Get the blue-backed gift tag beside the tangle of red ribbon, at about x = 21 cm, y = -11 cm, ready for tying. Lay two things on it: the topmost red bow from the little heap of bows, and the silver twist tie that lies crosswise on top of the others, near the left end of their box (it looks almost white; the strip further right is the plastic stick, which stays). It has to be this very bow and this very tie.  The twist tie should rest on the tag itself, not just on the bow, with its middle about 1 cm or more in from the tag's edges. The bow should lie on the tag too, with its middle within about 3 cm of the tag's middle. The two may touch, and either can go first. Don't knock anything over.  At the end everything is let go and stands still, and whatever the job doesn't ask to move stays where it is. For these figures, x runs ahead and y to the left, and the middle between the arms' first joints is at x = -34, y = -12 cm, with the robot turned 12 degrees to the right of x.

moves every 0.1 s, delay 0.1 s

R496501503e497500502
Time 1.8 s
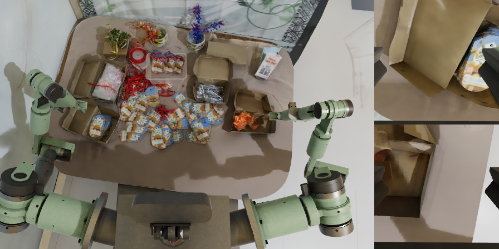C572 R604809361497596527600503498077e622791302 L382805365502600504600498501077e365783320

R487504513498502503500e488500509 L498498500
R473506525497502506500e476499518 L498497500
R458508534497501507500e466497524 L499498500
R445509540496500506500e457494529
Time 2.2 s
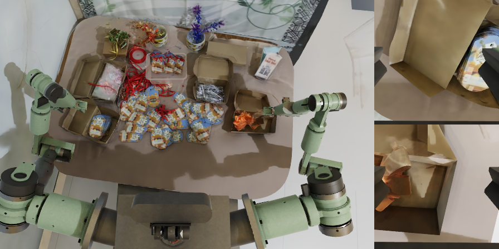C572 R595811369492597524600509498077e615791306 L382805365502600504600498501077e365783320

R434508543496499505500e450489533
R426506543496498504500e445484534
R422504540496496501500e442478533
R420501535497495498500e441474531
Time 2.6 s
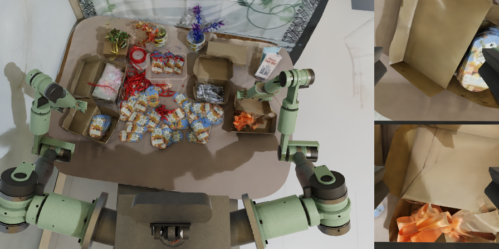C572 R562814389485597518599515502077e592784321 L382805365502600504600498501077e365783320

R423498529498494495500e444471526
R430496522499493494500e448470521
R441494516501494493500e455472515
R453494512502495493500e463476510
